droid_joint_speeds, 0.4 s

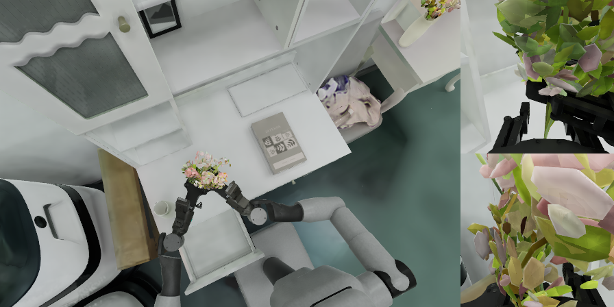R joints 52 4 -67 -90 46 11 -43, 561 168 297, 88 47 9, 47 -88 0, 38. L joints -41 65 52 -98 -71 -6 -18, 562 168 252, 71 -70 0, -70 -71 0, 38. Camera 354 155 1200, 24 -12 -96, -42 -91 1

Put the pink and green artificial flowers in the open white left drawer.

[0.00, 0.00, 0.00, 0.00, 0.00, -0.01, 0.01, 0.17, 0.00, 0.00, 0.00, 0.00, 0.00, 0.00, 0.00, 1.00]
